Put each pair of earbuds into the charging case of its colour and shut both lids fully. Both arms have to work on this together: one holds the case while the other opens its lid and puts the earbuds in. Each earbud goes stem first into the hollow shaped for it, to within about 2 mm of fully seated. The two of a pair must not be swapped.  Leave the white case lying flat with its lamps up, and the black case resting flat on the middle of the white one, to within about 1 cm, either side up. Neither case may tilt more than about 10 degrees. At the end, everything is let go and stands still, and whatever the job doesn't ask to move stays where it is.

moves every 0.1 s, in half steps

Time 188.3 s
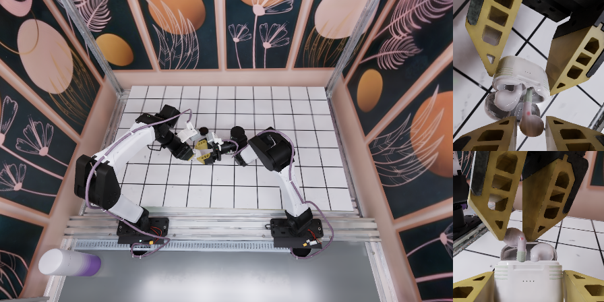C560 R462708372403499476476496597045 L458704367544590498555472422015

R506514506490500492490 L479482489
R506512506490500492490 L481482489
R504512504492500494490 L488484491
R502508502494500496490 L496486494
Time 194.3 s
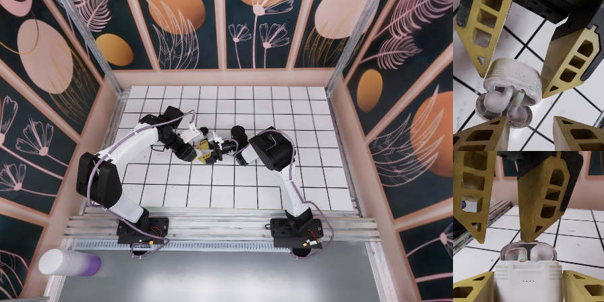C560 R463711374403501477477503597045 L460706368544590498556471422026

R498494496
R498494498
R498496498
R498496498
R498496498
R498496498 L500498500
R498496498 L496496498
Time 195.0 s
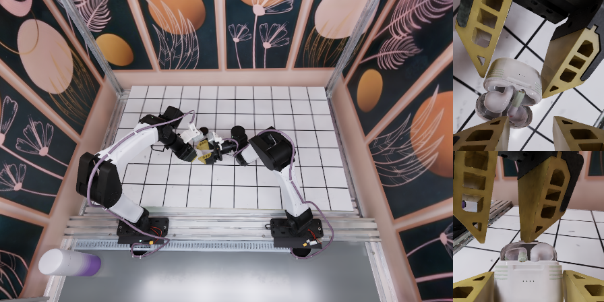C560 R463711374403501477477502597045 L460706368544590498556471422026

R498496498 L492490498
R498496498 L488484497
L482474495
L476466493
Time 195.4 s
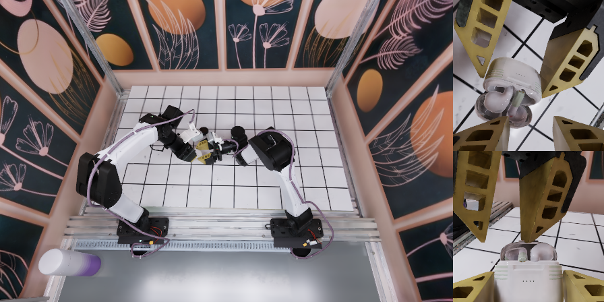C560 R463710373403500476476500597045 L460705367543590497556470423026

L470456493
R504506504496500496490 L464446494
R506512504492502494490 L466460498514512495500
R506520506488504493490 L470474497525522489500
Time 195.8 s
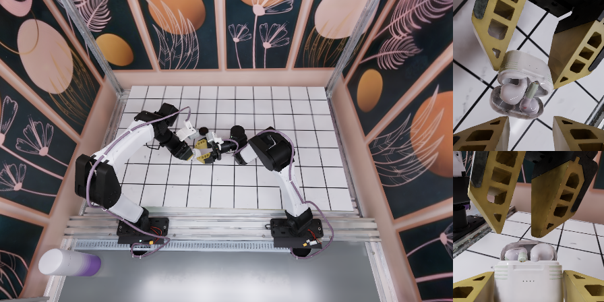C560 R462707372404498474474495596045 L456703367543590497556471422026

R506522508486506491490 L474484499535530484500
R506522508486506491490 L478494501539534480500
R506522508488506491490 L488494511545536476474
R506518508488506493490 L493494516547538474474
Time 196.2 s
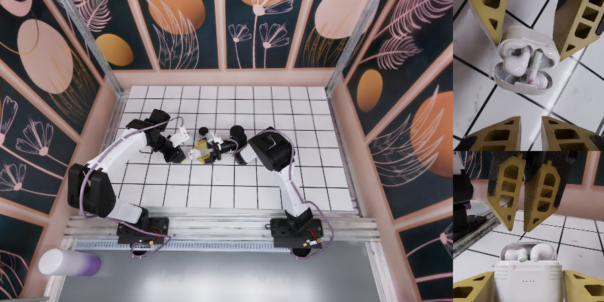C560 R462708372404499474474498596045 L451706366547588503544479413004

R506516504492504494490 L497492520551538474490
R504510502496504496490 L497492522551538474500
R502504504 L503500520543532478500
R500500504 L507502518535524480500
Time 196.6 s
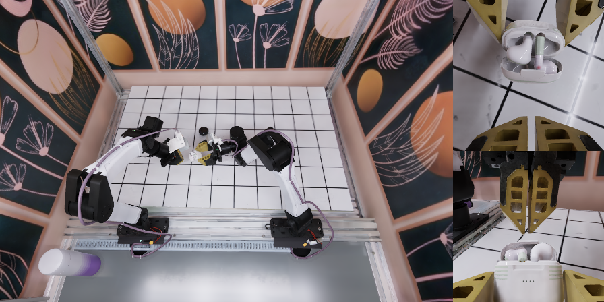C560 R462711371404501474474503596045 L449711366555583509531490405000

R500494506 L511502518527518485500
R500494504 L509490516521512487500
R500492504 L511486518520508489500
R500494502 L513488515516506489500
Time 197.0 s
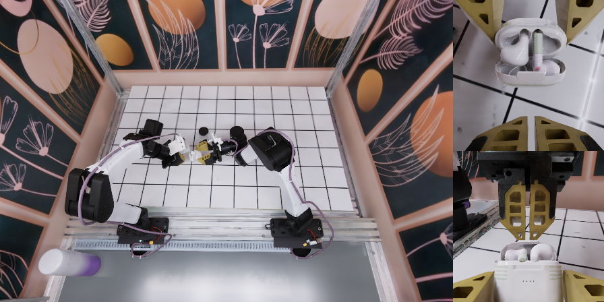C560 R462710372403501475475502597045 L450714368557581512527495404000

R500496500 L515494511512506489500
L516494509510506492500
L518496509508506492500
L518502507506504492500
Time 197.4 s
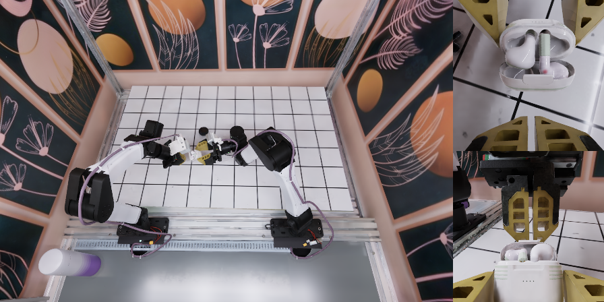C560 R462710372403501475475502597045 L450715369558580514526498404000

L516502503504504492500
L514498501502504494500
L512492503502504494500
L510490504502502494500
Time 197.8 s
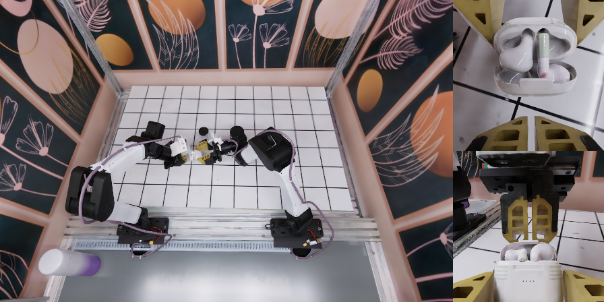C560 R462710372403501475475502597045 L451716369558580514525498403000

L510488504502502494500
L510488504502502494500
L508488504502502494500
L508488504502502494500
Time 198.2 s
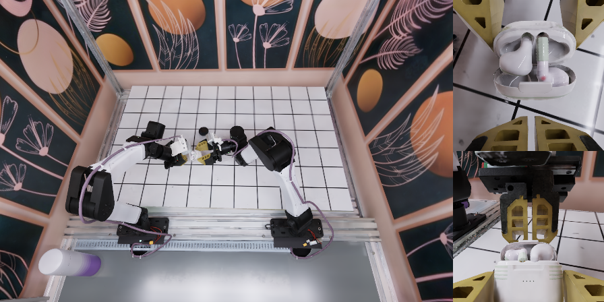C560 R462710372403501475475502597045 L452716369559579514525498403000

L506490504
L504492504
L502494504
L500494504
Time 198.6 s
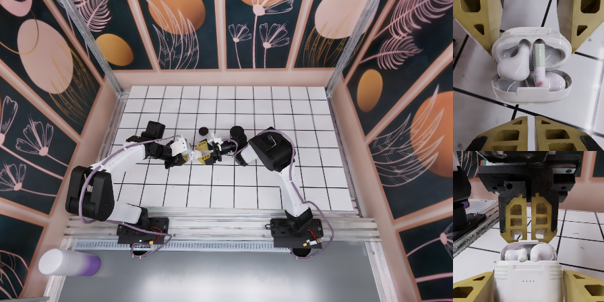C560 R462710372403501475475502597045 L452716369561578513524498403000

L500494504
L500494504
L500496504
L498496504
hold
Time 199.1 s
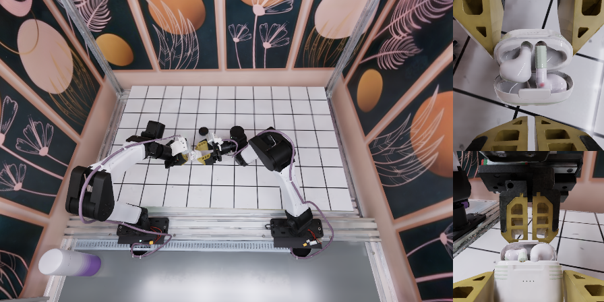C560 R462710372403501475475501597045 L452715369561578514524498403000

hold
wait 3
L508494502
L516488503
L518484505
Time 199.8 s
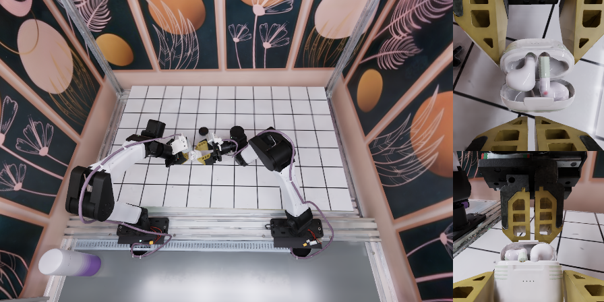C560 R462710372403501475475501597045 L453714370561578514524499403000

L518486503
L514490499
L514494497
R496502496 L512496495
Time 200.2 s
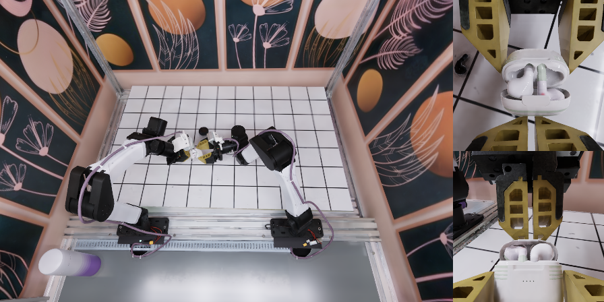C560 R463710373403501477477501597045 L455711371561578516525500403000

R496502496 L512496495
R496502496 L514494495
R496502496 L516492497
R496502496 L516494495
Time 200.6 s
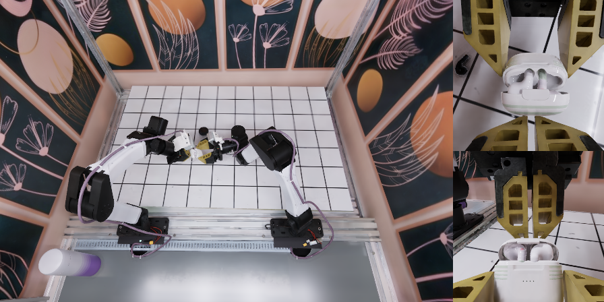C560 R463710373403501476476501597045 L456710371561578516525500403000

R496502496 L514498495
R498502498 L508504496
L504506496
R504502506 L504506498
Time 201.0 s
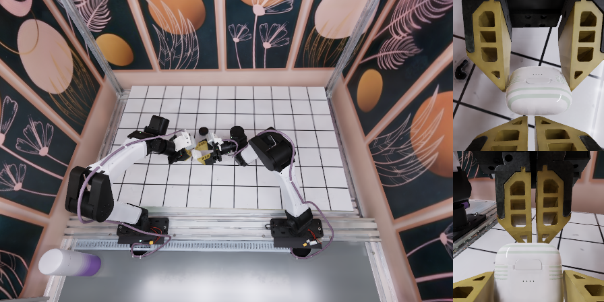C560 R462710372403501475475501597045 L457709371561578515525500403000

R504502506 L504506498
R504502506 L502504498
R504502506 L502502498
R502502506
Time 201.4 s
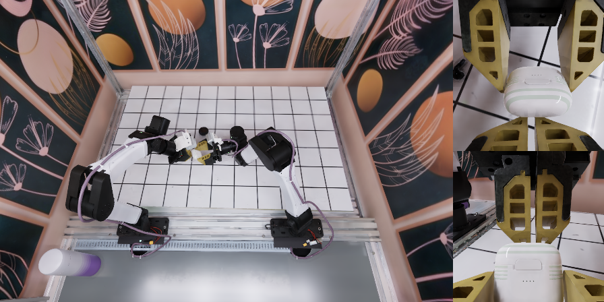C560 R462710372403501475475501597045 L457710371561578514525499403000

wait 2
L494498496
L488496497
L480486493
L473476489
L465460490
L463448488
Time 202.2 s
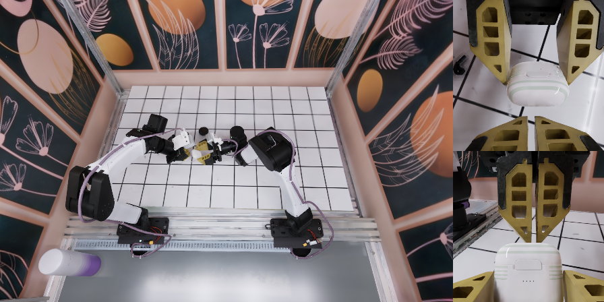C560 R462710372403501475475501597045 L456708371561578513525496403000

L459458490502488504500
L458478492498476508500
R504506498502498494490 L452500494493464512500
R508514494503498486490 L444514501489454517500
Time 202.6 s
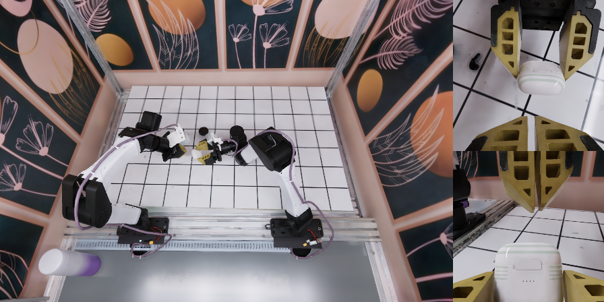C560 R462710372403501475475501597045 L453702371560578518531498405000

R512524491509496472490 L438522503487448519500
R515522487516496461490 L434526503487444519500
R519526485520494455490 L432530503487442519500
R523542481518494449490 L432528507487442521500
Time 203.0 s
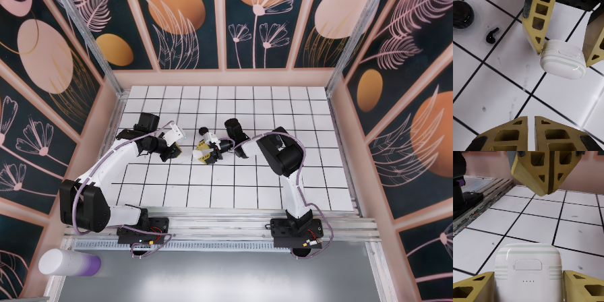C560 R463712373405520476475498597045 L447703373550583526554494416000

R531560473513494443490 L432526509489442521500
R536570466509494440490 L432524509491442520500
R538558464511494439490 L430524509491442520500
R532540462513490441490 L430524507491442520500
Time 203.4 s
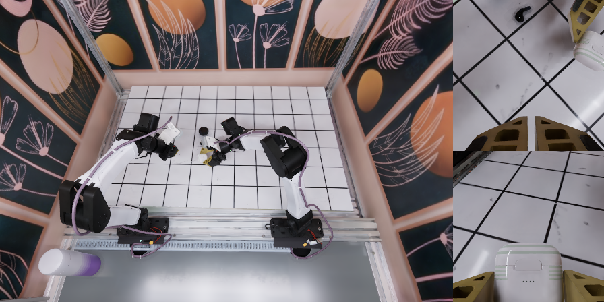C560 R468721373414547478475500597045 L441705375537587532572494431000

R528534463515488443490 L430524505491442520500
R528536465515488445490 L430524505491440520500
R528540467512490453490 L440520501493454518500
R527540471508492462490 L452518496495468516500
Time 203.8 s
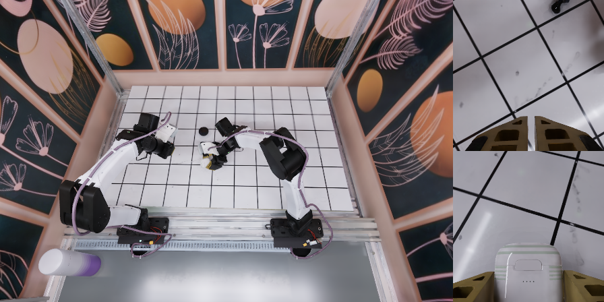C560 R471727370430568479471499596045 L436706377526590536586496448000

R519528477507494474490 L462516492495482514500
R509522484503494484490 L468516492497488512500
R503518484502496492490 L470514491497490512500
R501518484500496496490 L472514491497492512500
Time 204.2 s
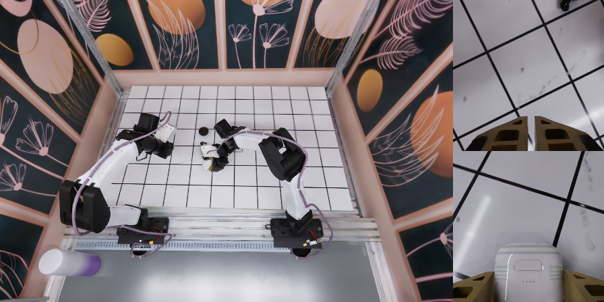C560 R473730369436574482471498596045 L435707377523590536588497452000

R499518482498494498490 L476514491496492510500
R499524480496494498490 L480512493498494506500
R499528480496494498490 L486508495
R499532480496494498490 L494502496
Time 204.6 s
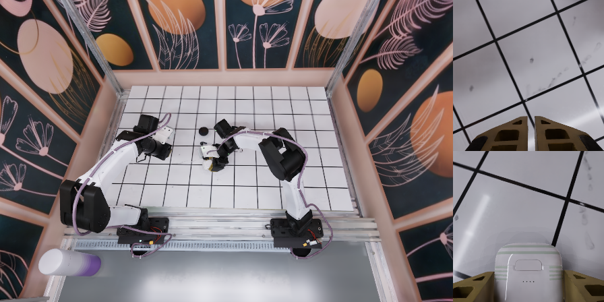C560 R473730370436575482471498596045 L432709376518592535589500455000

R499532480496494498490 L500496500
R499532478496494498490 L502494500
R501532478494496498490 L504494500
R501532476494496496490 L504496500
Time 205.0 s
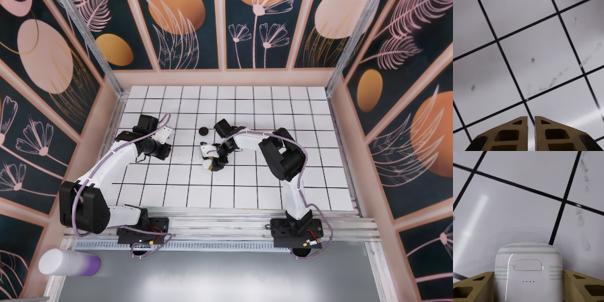C560 R473730370436575483471496595045 L432708376518592536589500455000

R501534476494496496490
R503532474492496496490
R503528478492496496490
R501518486494496498490
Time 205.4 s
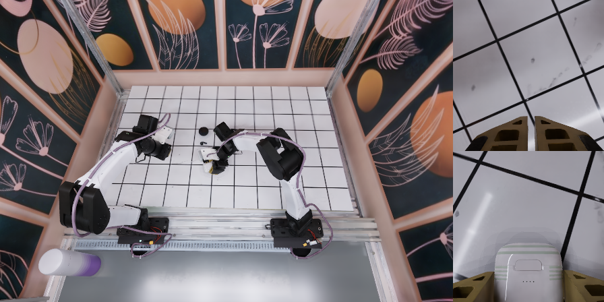C560 R473734368437575480469499595045 L431708376518592536589500455000

R498504494
R498500494
R500500496
R500500496
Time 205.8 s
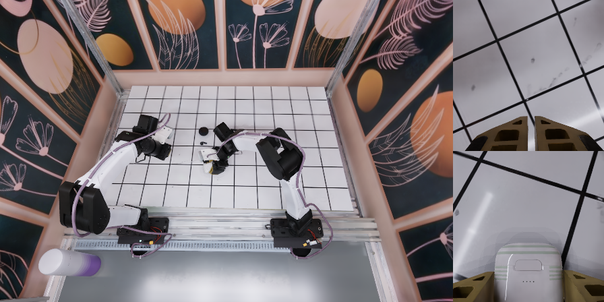C560 R473734368437575480469499595045 L431708376518592536589500455000

R498500496
R500500496
R500500496
R500500498498500500528
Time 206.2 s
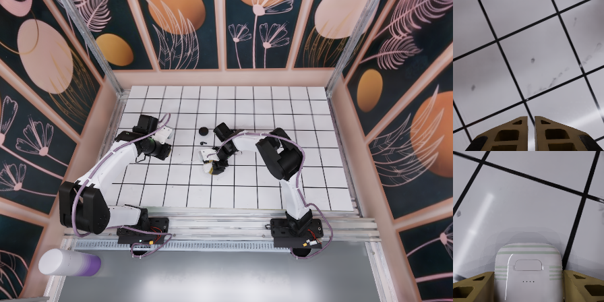C560 R473734367437575479468499595048 L431708376518592536589500455000

R500500498500500500528
R500498498500500500520
R500496500
R500496500
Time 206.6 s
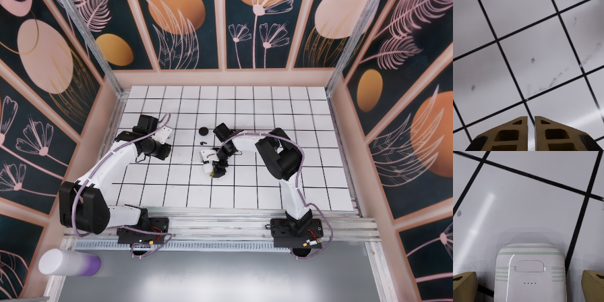C560 R473735367437575479468500595072 L431708376518592536589500455000

R500496502
R500496502
R500496502
R500496502
R500496502
R500496502
R500496502
R500496502
R500496502
R500496502
hold
hold
R500496502
R500496502
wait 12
R504480502 L517508521498500500540
R508464504 L534514540498500502540
R514450505 L551520562496500502540
R516444505 L560516579498500502537
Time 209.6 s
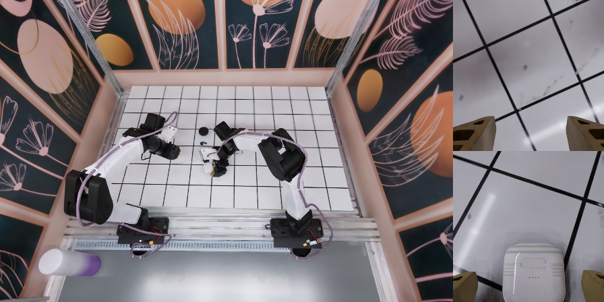C560 R473731367437575479468500595072 L435712378518593532589499454045

R520444509 L558508587502498502530
R528454507498510498500 L558508587504498502512
R534464502496518496500 L558512583
R542474500496526494500 L560516581500498502500
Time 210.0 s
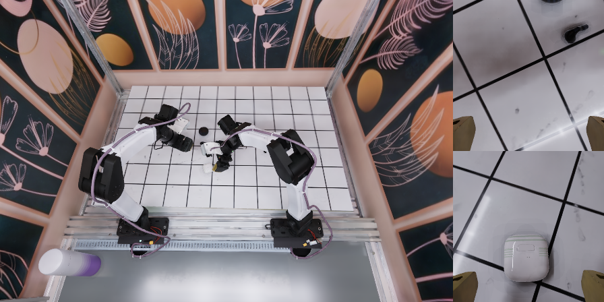C560 R477721369435574483472497596072 L445715391518593531588499453075

R538492494494524492500 L545512564
R540506498491526488500 L545512564500496504500
R544510506493530486500 L547516564
R553510510493536486500 L558522573496498504500
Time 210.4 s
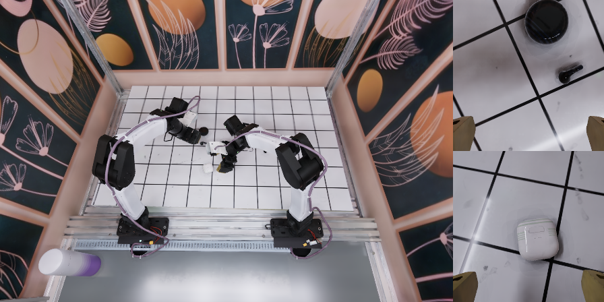C560 R483720367436576487483502598072 L453717401518593532589499454075

R543508512497530488500 L543524552494498504500
R539504516500530490500 L540526548492498506500
R539504518500532490500 L540528546490498508500
R549506516500536490500 L551532560490498508500
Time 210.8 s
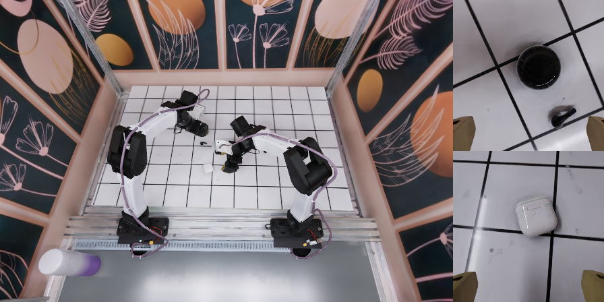C560 R490718367437578493496505600072 L461718412518593533589499454075

R539504518502530490500 L538534540490500508500
R547500520502536490500 L515532511488498509500
R559498519499544488500 L498524492488498509500
R577498516497552486500 L496518492490498508500
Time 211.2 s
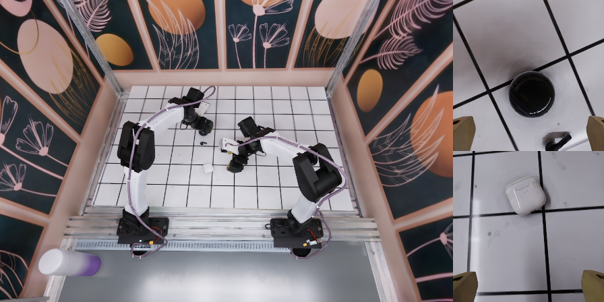C560 R497717367439579503512506599072 L465721416517593531589499455075

R583494522497558484500 L498518494492500508500
R581496522495558484500 L498516496492500506500
R585502516493558482500 L498518494492500506500
R589506512489560482500 L498516494494500504500
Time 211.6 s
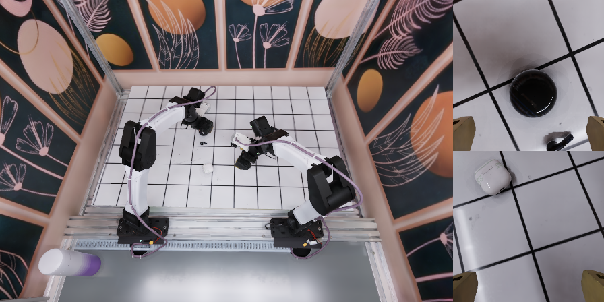C560 R508712370445582518538505593072 L465722415515594529589500455075

R590506508489560480500 L500508494
R590506508489560480500
R592506506489560480500
R594508506487560481500
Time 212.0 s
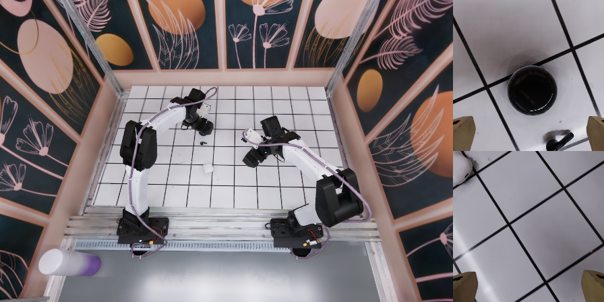C560 R520709371455585529561505579072 L465723415514595528589500455075

R596506505487560481500
R590508504489558482500
R580506502491552482500
R570506503491544484500
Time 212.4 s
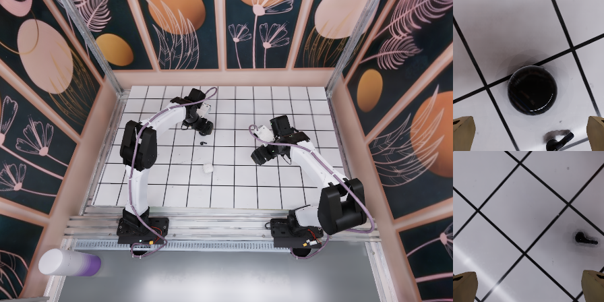C560 R530708372466587535577505563072 L465723415514595528589500455075

R552510502493532486500
R546510504493528488500
R540504506497526488500
R540502508497524488500
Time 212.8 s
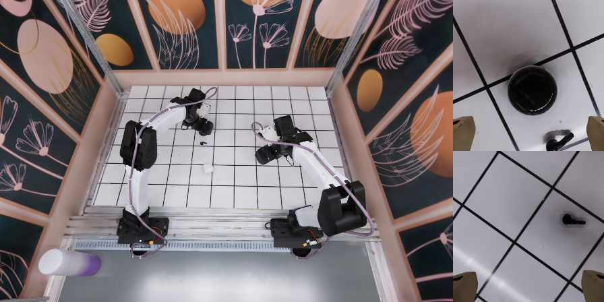C560 R536708371473590535585505553072 L465723415514595528589500455075

R538500508499524488500
R537498510500522490500
R537496510500522490500
R537494512502522490500
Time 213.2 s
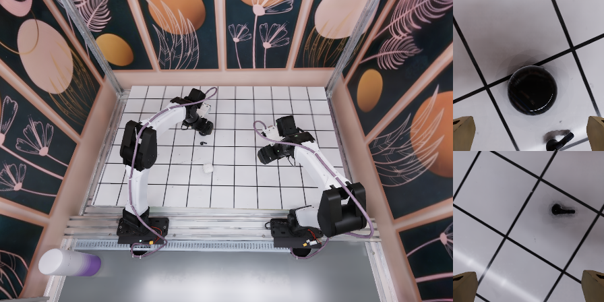C560 R539709371477591535588504547072 L465723415514595528589500455075

R531494513502518490500
R523492515504514490500
R519492515504512492500
R517492515504510492500
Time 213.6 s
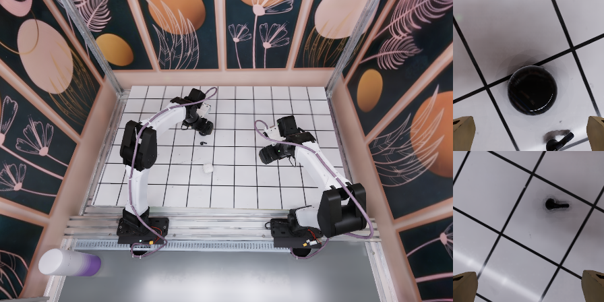C560 R541709371479591535590504544072 L465723415514595528589500455075

R517492515504508492500
R517492517506508492500
R513494515504508494500
R508498510502506496500
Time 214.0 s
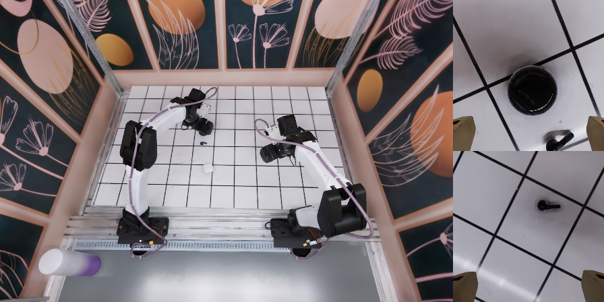C560 R542708372482591537591501542072 L465723415514595528589500455075

R504500508
R502502504
R500504504
R498504502
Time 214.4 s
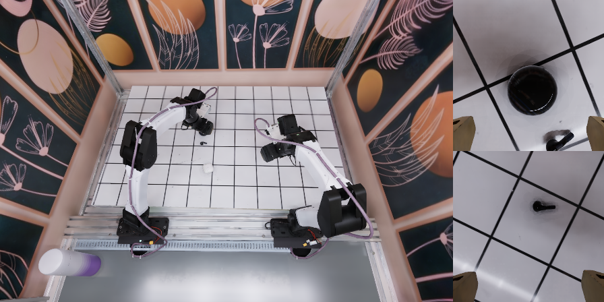C560 R543707372484591538592500540072 L465723415514595528589500455075

R498502502
hold
hold
hold
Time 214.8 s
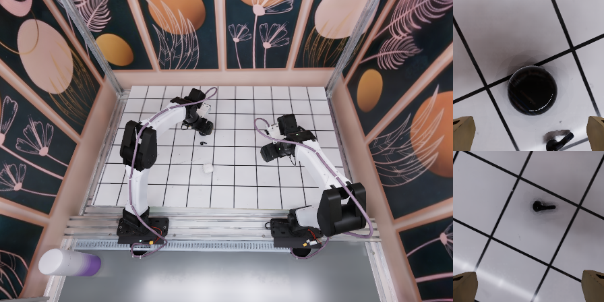C560 R543708372484591537592500540072 L465723415514595528589500455075

hold
L502510504
L504522508
L507536512
L507548512
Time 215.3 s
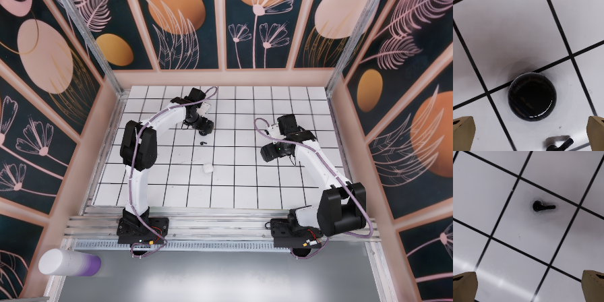C560 R543708372484591537592500540072 L466723416515594530589500455075

L506556510
L504558506494500502500
L502552504
L502546502
